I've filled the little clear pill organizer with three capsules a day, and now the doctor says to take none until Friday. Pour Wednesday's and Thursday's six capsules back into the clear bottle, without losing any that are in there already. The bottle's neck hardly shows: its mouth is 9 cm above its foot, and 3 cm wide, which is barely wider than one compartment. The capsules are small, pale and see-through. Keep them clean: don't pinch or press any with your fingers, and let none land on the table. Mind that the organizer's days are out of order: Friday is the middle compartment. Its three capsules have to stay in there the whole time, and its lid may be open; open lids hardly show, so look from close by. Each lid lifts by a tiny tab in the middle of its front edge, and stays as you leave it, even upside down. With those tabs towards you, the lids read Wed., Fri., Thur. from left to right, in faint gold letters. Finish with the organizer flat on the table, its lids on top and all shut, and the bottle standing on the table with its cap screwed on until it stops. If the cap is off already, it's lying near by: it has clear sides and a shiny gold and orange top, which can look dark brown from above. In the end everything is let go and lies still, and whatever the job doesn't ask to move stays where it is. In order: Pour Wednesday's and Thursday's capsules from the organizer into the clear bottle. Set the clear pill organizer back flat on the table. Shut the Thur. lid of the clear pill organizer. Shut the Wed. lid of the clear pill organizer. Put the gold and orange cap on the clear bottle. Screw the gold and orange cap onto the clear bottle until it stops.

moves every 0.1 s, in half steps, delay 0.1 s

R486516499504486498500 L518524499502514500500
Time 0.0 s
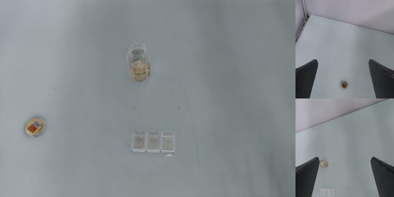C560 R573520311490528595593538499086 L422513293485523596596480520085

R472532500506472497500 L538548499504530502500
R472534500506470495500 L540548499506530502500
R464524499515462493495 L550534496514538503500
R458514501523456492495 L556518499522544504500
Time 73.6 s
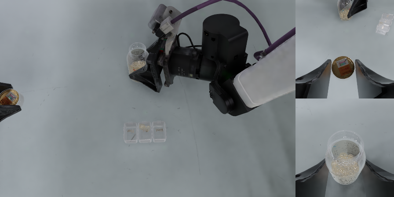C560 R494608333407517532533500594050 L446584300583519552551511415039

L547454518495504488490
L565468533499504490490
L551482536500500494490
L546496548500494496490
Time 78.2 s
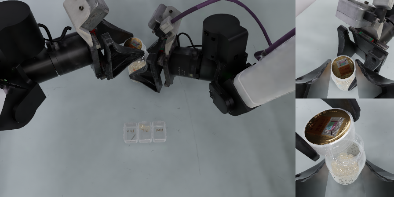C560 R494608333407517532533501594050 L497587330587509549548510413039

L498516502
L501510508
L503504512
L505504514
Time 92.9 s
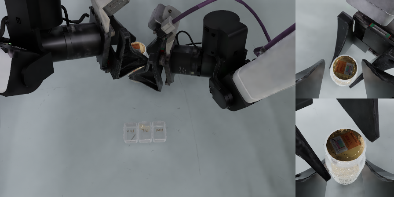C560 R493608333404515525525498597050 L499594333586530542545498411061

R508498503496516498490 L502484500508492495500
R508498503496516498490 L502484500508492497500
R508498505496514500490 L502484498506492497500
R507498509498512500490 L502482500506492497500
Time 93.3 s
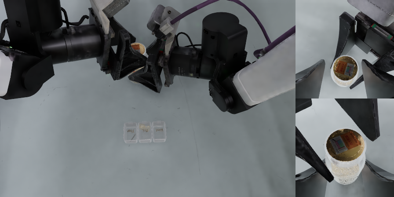C560 R494608332406517528529500596050 L499594333585529543545499411061

R505498510500508500490 L500482502506492497500
R505498508 L500482502506492497500
R503498508 L500484502506492497500
R503498506 L502484502504494496500
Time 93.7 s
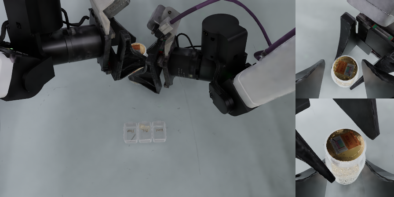C560 R494608332406517531531501595050 L499594333585529544546499411061

R503498506 L502482500504496498500
R503498506 L502484498
R502498504 L502484498
L502484498
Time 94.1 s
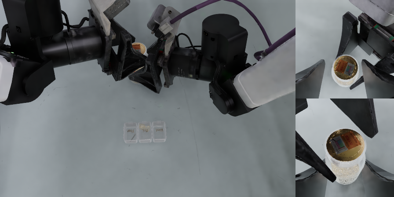C560 R494608332407517532532501595050 L499593333584528547549500413061

L502490500
L500494500
hold
hold
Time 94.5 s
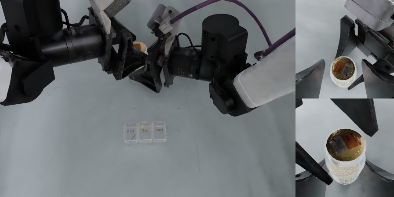C560 R494608333407517532533500594050 L500592333584527547549500413061

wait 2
L498498502500500498460
L498498502500500498460
L498498502500500500460
L498500502500500500463
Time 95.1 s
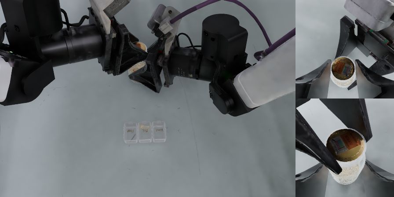C560 R494608333407517532533500594050 L500592333584527547548500412038

L498500502500500500463
L500500502500500500463
R497504488498486500490 L503506488500514500490
R496508476496474498490 L508512477498530502490
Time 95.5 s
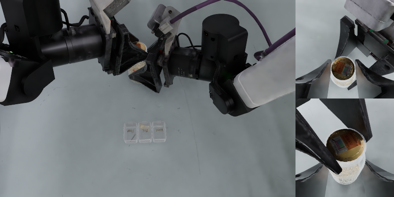C560 R494608333407517532533500594050 L500592333584527546548500412038

R496512472496462498490 L508518471498540502490
R500500500500500500490 L500500500500500500490
R500500500500500500490 L500500500500500500490
R502504498 L500504500
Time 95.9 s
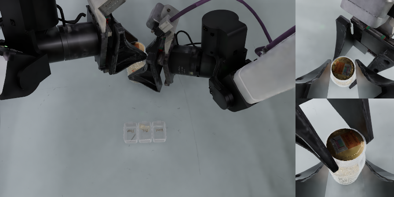C560 R494607332405517527528500596050 L499592332587527542543500410039

R504502502 L498504504
R504504502 L498504504
R505502506498510500490 L495506510502490500490
R507500513498516502490 L495506518504484500490
R507502511498518502490 L497512514502482500490
R507504509498518502490 L499518512500482502490
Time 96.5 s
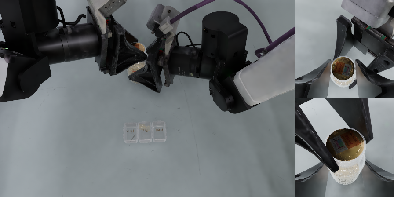C560 R494607332406517530530499595050 L499592332586527543545500411039

R504508496494502500490 L502522500498496502490
R503508490494490500490 L502522494498508504490
R499512484492484497490 L503524488496514504490
R498512480492474497490 L503524486496524504490
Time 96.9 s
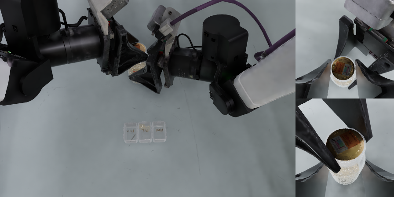C560 R494608332406517531531499595050 L499592332586527544546500411039

R497512482492466497490 L503526484494532503490
R499512486492462497490 L505524490496536504490
R500500500500500500490 L500500500500500500490
R500500500500500500490 L500500500500500500490
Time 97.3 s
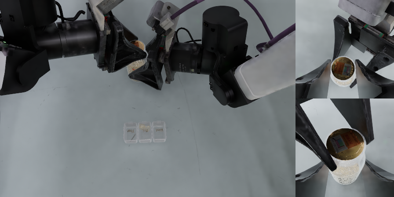C560 R494606333404517524524499597051 L499591333588527539540501408039

R500506494 L498508496
R502498504 L496500506
R500498504 L498500506
R500498504 L498500506
R500498504 L500500506
R500498506498502502490 L499502508
R500500504 L501504508
R500504504 L501506510
R500504504498502502536 L501506510500496502535
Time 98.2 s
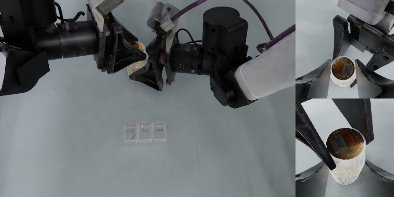C560 R494607332404517524524499597050 L499591332589527538539500408039

R500502504498502502536 L501506510500496502535
R500504504498502502534 L501506510500496502533
R500506504 L501506510
R500506502 L501506510
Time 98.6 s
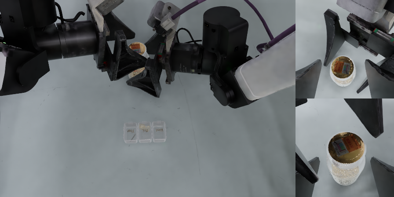C560 R494606332404517524525500597085 L499591332589527538539500408072

R500506502 L501506508
R500508502 L502506506
R527500494 L479498492
R551490488 L456490478
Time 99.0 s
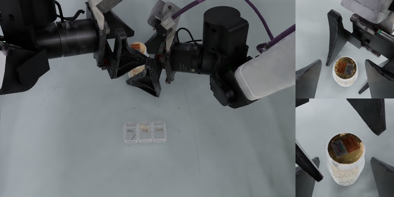C560 R494606332404516525525500597085 L499591333588527540541501409072

R576468480 L431472466
R591444471 L414452453
R589406467506494500500 L408424446502506500513
R589390461508490501500 L411412439500508500513
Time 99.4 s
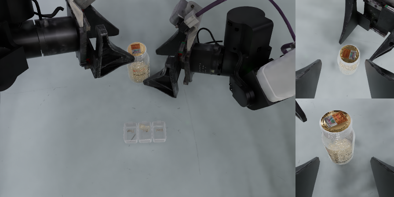C560 R505604332406518529529503596085 L489586332586527543544501410074

R562426459504488498500 L442448443496512502510
R533470461498488498500 L470488449492512501500
R507514460490488495500 L495526459488512501500
R499532462486488495500 L505538466486510501500
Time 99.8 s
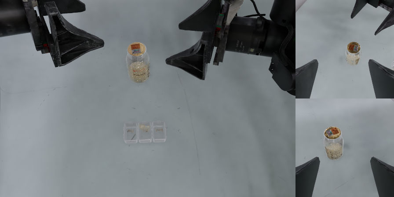C560 R515588332406513530530496595085 L479572329586524544545505411084

R499528466488490495500 L502534472488508501500
R498524470492492495500 L502532474490508501500
R500520476494494496500 L502528476492508501500
R497510484498494498500 L501518486496506500500
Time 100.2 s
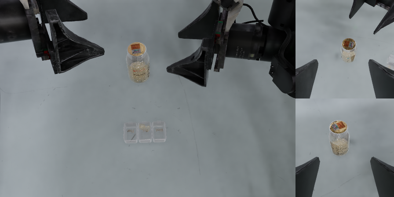C560 R515592329405516527527500596085 L480575326587526541542502409084

R497498492 L500508494
R496494498
R498492500
R500492502 L498502504
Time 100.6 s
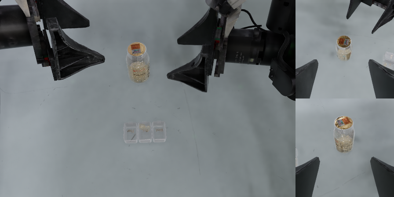C560 R515593327405517524525501597085 L480577324588527539540500408084

R500494502 L498502504
R500494502 L498502504
R500494502
R500494502 L500500504
R500494502
